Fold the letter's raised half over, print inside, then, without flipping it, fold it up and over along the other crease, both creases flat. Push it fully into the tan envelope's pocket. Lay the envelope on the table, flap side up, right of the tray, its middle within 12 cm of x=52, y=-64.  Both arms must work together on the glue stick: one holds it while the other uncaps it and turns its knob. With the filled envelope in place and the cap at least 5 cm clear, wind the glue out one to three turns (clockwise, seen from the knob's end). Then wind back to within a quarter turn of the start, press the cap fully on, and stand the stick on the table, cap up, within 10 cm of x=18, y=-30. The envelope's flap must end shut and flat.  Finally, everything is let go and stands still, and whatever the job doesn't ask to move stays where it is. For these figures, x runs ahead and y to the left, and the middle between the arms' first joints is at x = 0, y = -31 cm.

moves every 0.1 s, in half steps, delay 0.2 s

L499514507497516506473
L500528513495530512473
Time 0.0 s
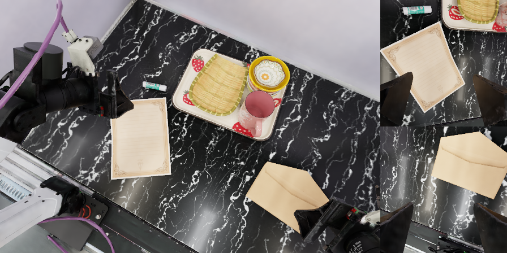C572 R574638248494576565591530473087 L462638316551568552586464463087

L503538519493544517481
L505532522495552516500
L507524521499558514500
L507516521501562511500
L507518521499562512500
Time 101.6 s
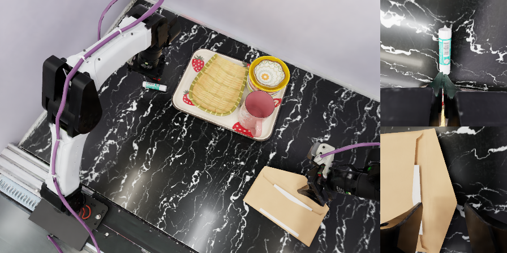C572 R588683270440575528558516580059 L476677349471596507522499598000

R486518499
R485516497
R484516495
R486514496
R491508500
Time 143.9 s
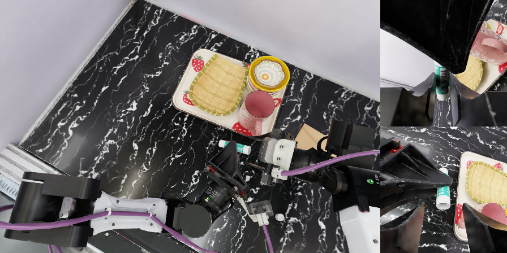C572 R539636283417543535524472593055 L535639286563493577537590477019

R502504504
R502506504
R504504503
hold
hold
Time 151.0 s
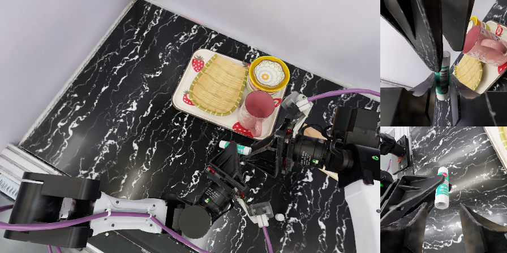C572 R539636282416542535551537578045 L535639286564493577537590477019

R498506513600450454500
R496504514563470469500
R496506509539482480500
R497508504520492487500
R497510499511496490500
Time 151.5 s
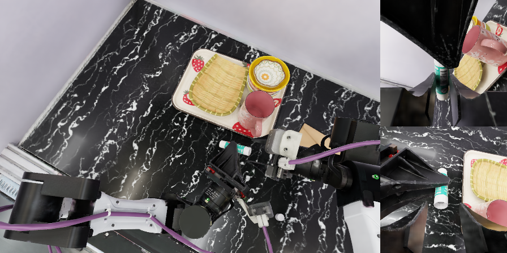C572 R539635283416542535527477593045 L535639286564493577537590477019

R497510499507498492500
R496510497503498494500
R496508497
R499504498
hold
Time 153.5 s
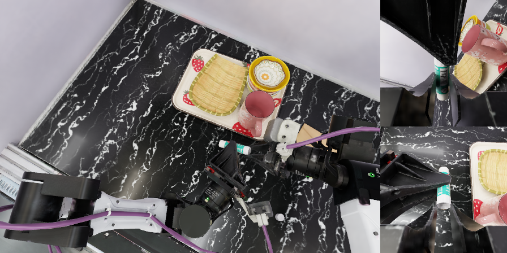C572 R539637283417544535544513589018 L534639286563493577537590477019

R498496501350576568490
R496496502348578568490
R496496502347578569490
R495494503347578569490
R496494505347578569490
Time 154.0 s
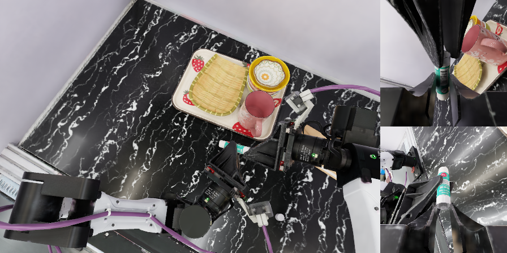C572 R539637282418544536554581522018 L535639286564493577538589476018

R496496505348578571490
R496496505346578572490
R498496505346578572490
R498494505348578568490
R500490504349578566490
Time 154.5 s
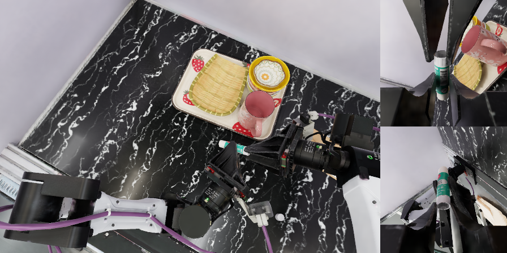C572 R539637283417544536503567426018 L534639286563494577538590477018

R504494503375564554490 L504498498
R506498503401550543490 L504498498
R506498503436532529490 L504498498
R506498503462520518490 L504498498
R505498504515492494490 L504498498
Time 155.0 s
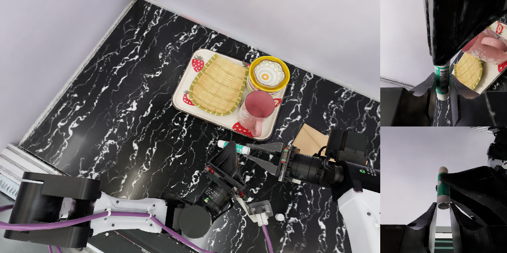C572 R539637283417544535466510407018 L534639286563494577538590477018

R504498503563466474490 L504498498
R505498504604446457490 L504498498
R505498504626432447490
R505500504636428444490
R504502503641424442490
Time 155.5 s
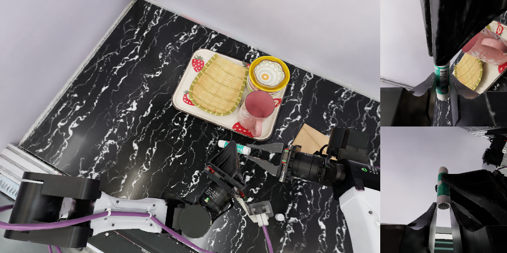C572 R539637283418544536490551414018 L535638286563493577538590477018

R504502503645424440490
R504504503645422440490
R504504503645422440490
R501504502644422438490
R501506502644422438490
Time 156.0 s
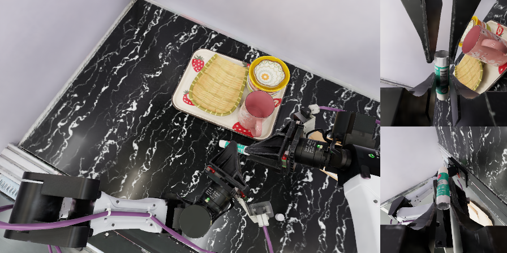C572 R539636283418544536542590487018 L535638286564493577537590477018

R503504501645422437490
R503502501649422435490
R504502503648422433490
R504502503648422433490
R504502503649422435490 L498496501
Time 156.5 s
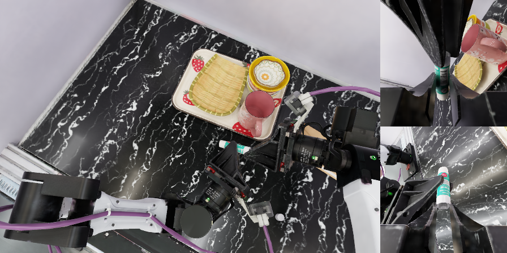C572 R539637283417543536555552566018 L535639286564494577536590477019

R502498504623436446490
R498494505596448459490
R498494505559468474490
R498496505535480484490
R500498504520488492490
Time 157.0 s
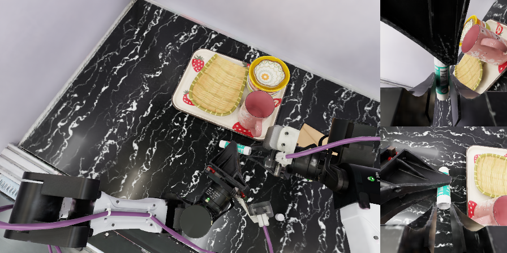C572 R539637282417543535530481594018 L535639286564494577537590477019

R502498504512494493490
R502498504509496495490
R502498504507496496490
R502498504505498497490
hold
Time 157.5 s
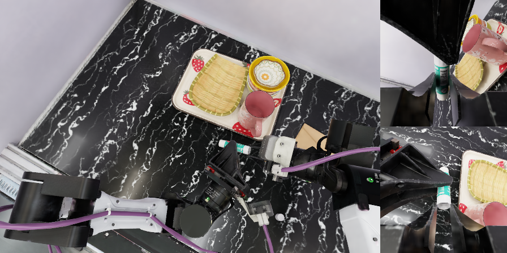C572 R539636283417543535525473593018 L535639286563493577537590477019

hold
hold
R501498502500500500529
R501500502500500500529
R501498502500500500526
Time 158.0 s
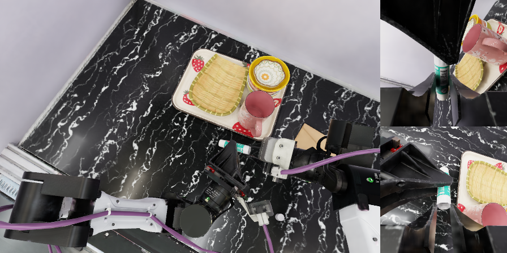C572 R539636283417543535524471593031 L534639287563493577537590477019

hold
hold
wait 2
R501500497457522518500
R501502497417542535500
R499504498382560551500
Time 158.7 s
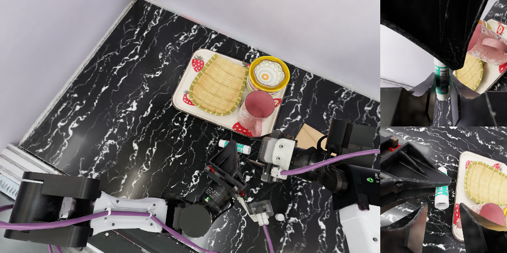C572 R539636283417543535525472593045 L535639286563493577537590477019

R497516495360568560500
R496524488347574565500
R495518487343576567500
R492510489344576569500
R491506491344576569500
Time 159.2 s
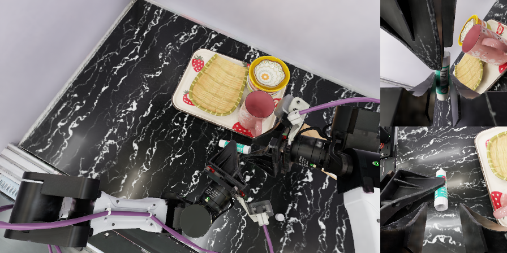C572 R539635284418544536555544571045 L535639286563493577537590477019

R492504493345578570500
R492502497345578570500
R492502497345578570500
R490508498346576572500
R491514500344576573500
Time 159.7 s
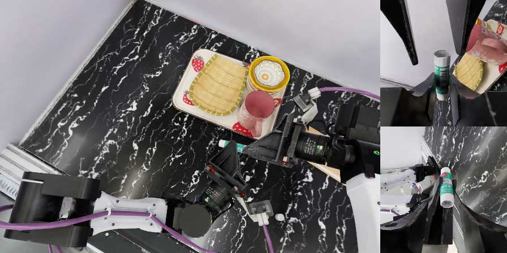C572 R539634283419545537538589475045 L535639286563493577537590477019

R492512502346578572500
R495504503350578572500
R495498503352578571500
R499490503381564558500
R504490503409550546500
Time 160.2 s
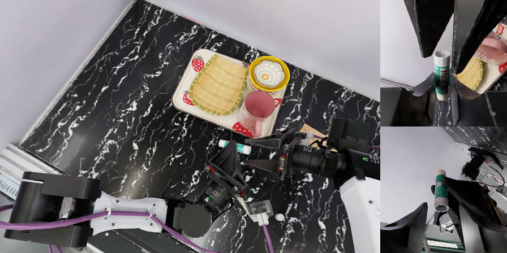C572 R538638283418546534487543411045 L535639286563493577537590477019

R504496503443532533500
R501502497463520524500
R497504495479510516500
R495498491489506513500
R494498489492502511500
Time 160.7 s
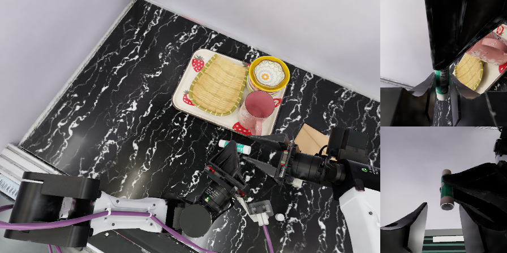C572 R540637284419546535463505407045 L535639286563493577537590477019

R494498489494502510500
R495498491496500509500
R496498493497500506500
R498496496
hold
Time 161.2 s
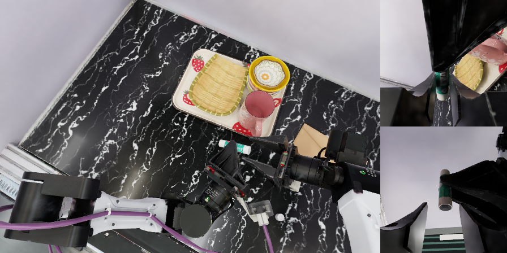C572 R539637283417544535462501408045 L535639286563493577537590477019

hold
hold
hold
hold
R500502500500500500460
R500502500500500500460
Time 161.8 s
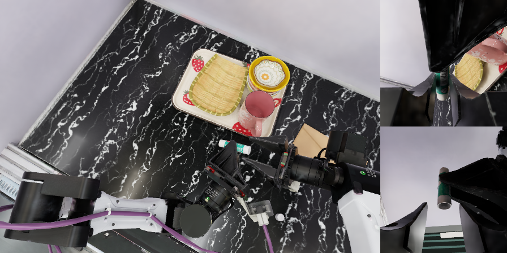C572 R539637283417543535462501408045 L535639286563493577537590477019

R500502500500500500467
R500502500500500500483
R500502500500500500483
R500502500500500500483
R500502500540480481490
R500502500579460465490
R500502500614440451490
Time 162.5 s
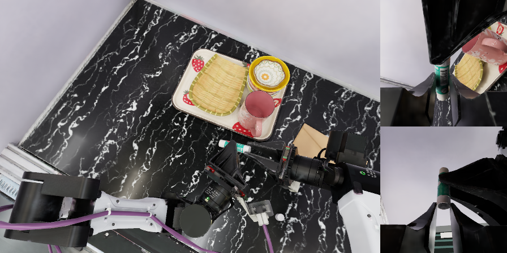C572 R539637283417543535462502407018 L535639286564493577537590477019

R501502506634430441490
R501502506644426438490
R501504506647424436490
R501504506651422434490 L496502502
R499506507651420434490 L496504502
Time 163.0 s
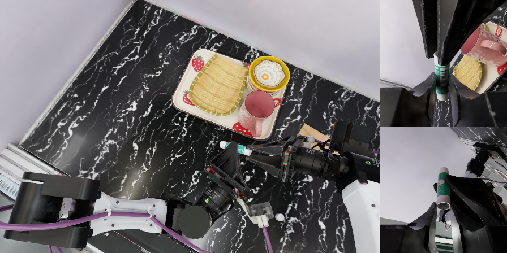C572 R539636282417543536504569427018 L535638285565493576538590476019

R499506507652420433490 L496504502
R498508510652420433490 L495504503
R498508510652420433490 L495504503
R500506509654420432490 L496502502
R502500508655420430490 L499496503
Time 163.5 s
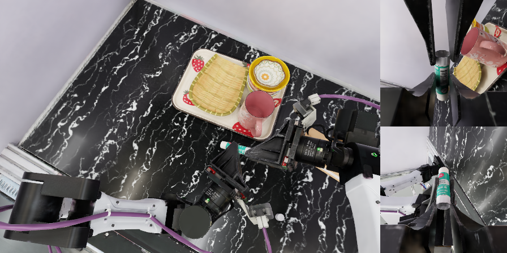C572 R539637282416542536551583521018 L535639285565494576536590476019

R502500508655420430490 L499494503
R502500508655422430490 L499494503
R504500507655422430490 L501494502
R502496508628436442490 L501496502
R497492511602450453490 L499496503
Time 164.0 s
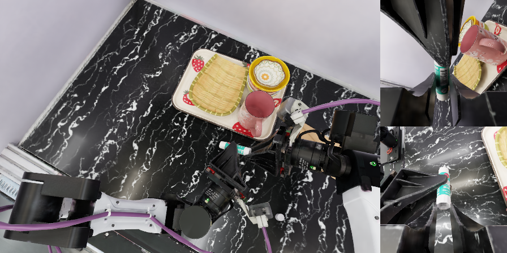C572 R539637282416542535546520587018 L535639285565494576536590477019

R498492513565468468490 L499496503
R499492512541482479490 L501496502
R499492512525490487490 L501496502
R501494511517494489490 L501496502
R500494509515496490490
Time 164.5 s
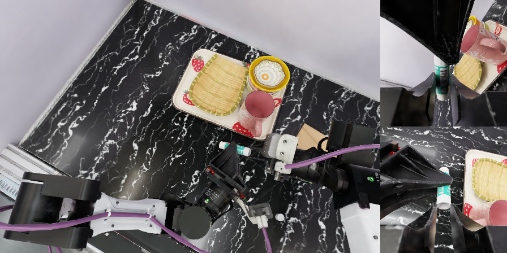C572 R539637282416542534528479594018 L535639285564494576537590477019

R500494509513496491490
R500494509510498493490
R500496509508498494490
R502496508505500497490
R501496506
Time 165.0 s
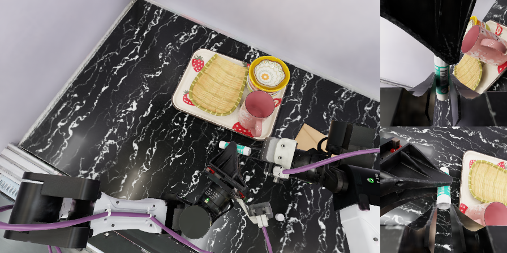C572 R539637282416543534525474593018 L535639286564493577537590477019

R501496506
R503496505
R502498504 L503500496
R502498504 L503500496
R502498504 L503502496
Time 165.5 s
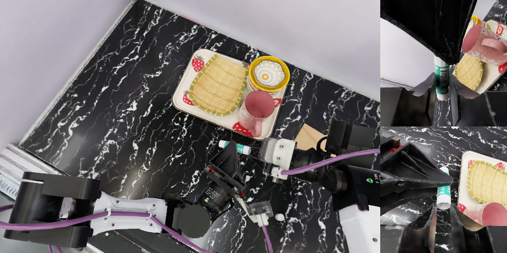C572 R539637283417543535524472593018 L535639286564493577538590477019

R502498504 L503502496
R502498504 L503502496
R502498504 L503502496
R502498504 L503502496
R502498504
R502498504
hold
R502498504502500499533
R502498504502500499533
R501498502502500499529
R500504491
R498506488492500502500
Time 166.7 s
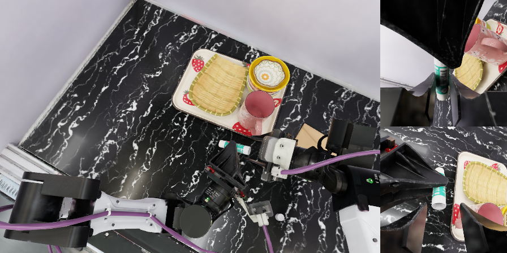C572 R539636285417542537524468592049 L535639286564494577537590477019

R498506488491500500500
R498506488491500500500
R517494480492500502500
R537484476
R552480470494502501500
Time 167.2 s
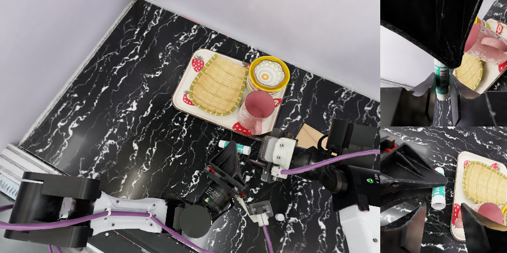C572 R539636283417543536524470592049 L535639286564494577536590477019

R559484467494504501500
R551510455482510500500
R546530451475518500500
R545544447468526499500 L496498502489500488490
R548552441463534494500 L493498504475498479490
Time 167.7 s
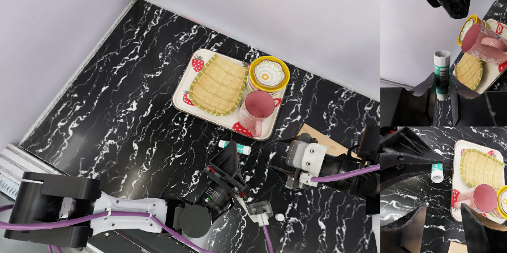C572 R552632279421546541531473591049 L535639286564494577536590477019

R550560440459538495500 L489498506465496471490
R553564445456542494500 L487494505458496468490
R553568450456544494500 L485488506456496464490
R553570454458546493500 L484490508454494463490
R549570456460546492500 L483498511453494466490
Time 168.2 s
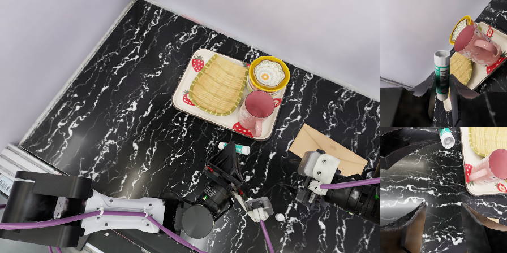C572 R560638269433558546549487586049 L534639286563498578549578462018

R550566458460548492500 L482504514453492466490
R545566461460548492500 L479506516452492469490
R544566463460548492500 L479506516452492469490
R540568463460548492500 L479504516452492469490
R538566464461550491500 L481502512454494468490
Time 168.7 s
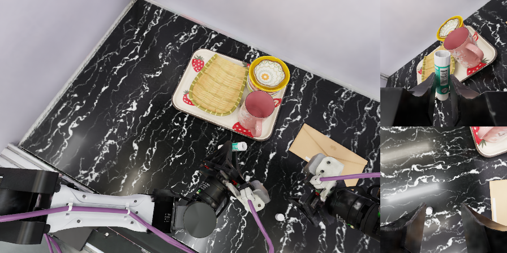C572 R569647260451573547571502570049 L531639287560507579567550445019

R534566466461550491500 L483504511454494468490
R530564466463550490500 L484506508452496469490
R527564470462552488500 L484506508452496469490
R521564471462552488500 L482504509451496467490
R514564475462550488500 L481504508451496467490
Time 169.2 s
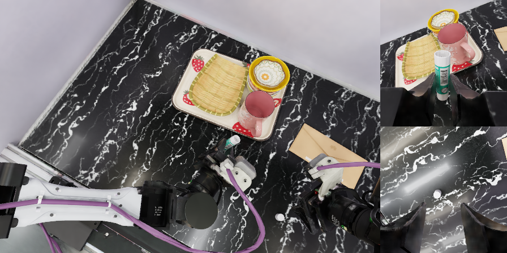C572 R574655254467584542586510549049 L529639289560515579575523438019

R510564477462550488500 L483504507451496467490
R506566477462550488500 L484504504454498468490
R504570478460552489500 L484504504454498468490
R500576478459552490500 L484506504454498468490
R497578477457552491500 L481510503452498469490
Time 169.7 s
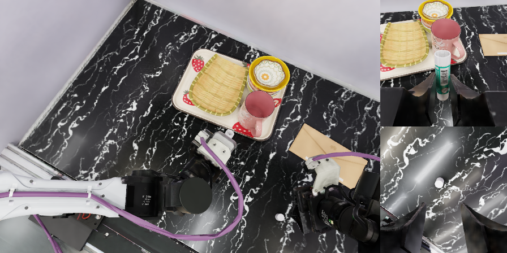C572 R575662250484594530597510520049 L527638290562523575578485440019

R495574478459550490500 L480514504454498472490
R493566479463544490500 L479520502458498477490
R494558480468540490500 L479526500464500483490
R498546483477528492500 L480530497474500493490
R498542483478524493500 L480530497478500496490
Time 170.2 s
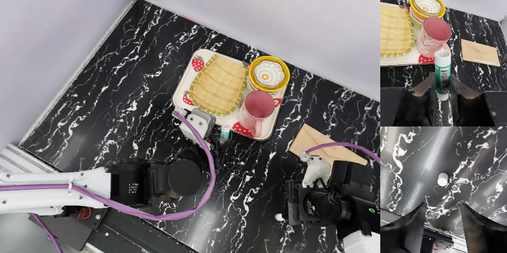C572 R573670249492599515600508497049 L527636291566526571574457447019

R498540483480522492500 L479528500480500497490
R493544483477522494500 L477524503479500495490
R492544481476522492500 L476524506478498493490
R492542481477520494500 L477524503481498494490
R495534482481516494500 L480524501486500499490
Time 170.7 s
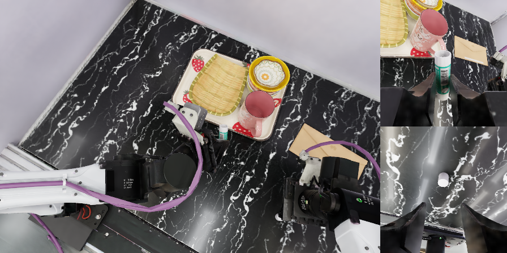C572 R572673248496600508599505484049 L526636291567529568570446453019

R499526485484510495500 L481524499490500503490
R499522485486506496500 L482522500494500505490
R500522487489504497500 L483522502497500506490
R501520488489504497500 L481522503497500506490
R501520488489502497500 L484518504498500505490
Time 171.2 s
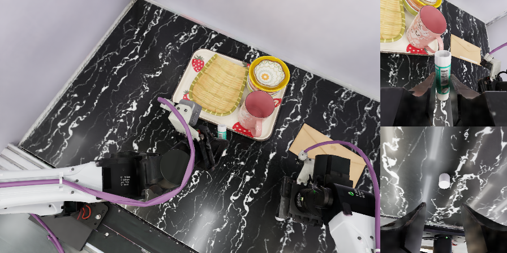C572 R572675248498600505598503478049 L526637291568531566568441457019

R500518487490502498500 L488514502
R499514489493500499500 L496506500
R500508491
R499506494
R499504494
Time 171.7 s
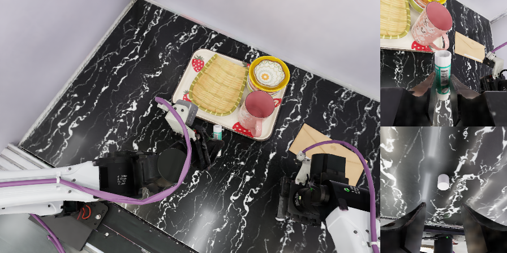C572 R572677247499600502597501477049 L523639291568533566570442457019

R498504496
hold
hold
hold
hold
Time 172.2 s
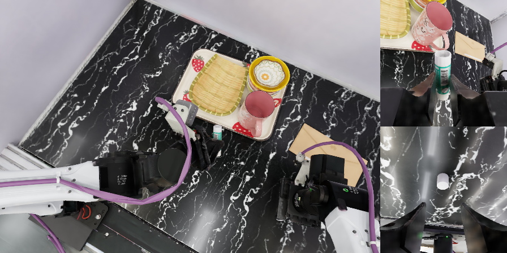C572 R572677246499600500597501477049 L523639291568533566570442457019

hold
R500518500500500500495 L498500501488498490490
R498536501500500500495 L495500503475498482490
R498546501 L491500505465496471490
R500548509 L490496503458496468490
R504538516506500499500 L492496497456498464490
R505532518508502498500 L497494495455500462490
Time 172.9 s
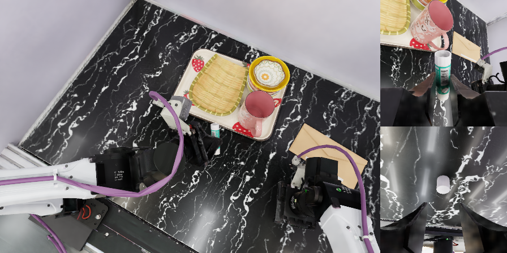C572 R571683244498600496597501477045 L521640293569535564565432467019

R504520516508502498500 L501496493465500471490
R503516514508500498500 L505490493469500471490
R503516514506500499500 L507482492472502472490
R502518512 L504484495471500470490
R503514510 L502480499466498466490
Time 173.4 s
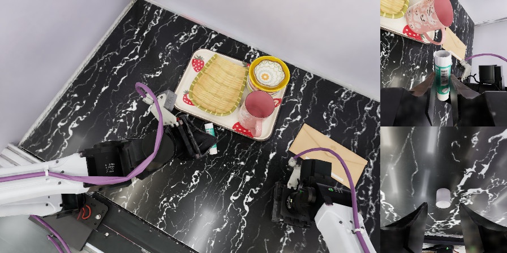C572 R571688245499600498597501477045 L519642293573538557554417487019

R503508510 L502480499463498460490
R503502510 L501480497460498458490
R503500510 L501478497457498457490
R502500508 L507472496470500464490
R502500508 L511470494481502472490
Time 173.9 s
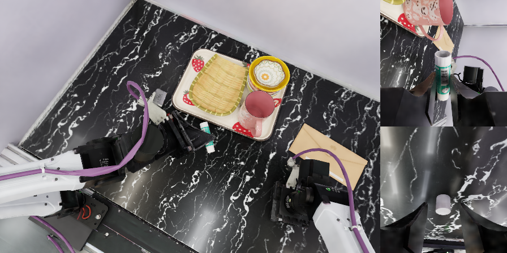C572 R572690245499600498597501477045 L517643294576538553541409507019

R501500506 L512472493492504480490
R501500506 L511474494497502486490
L508478498499502489490
L506480499500502491490
L504482500501502493490
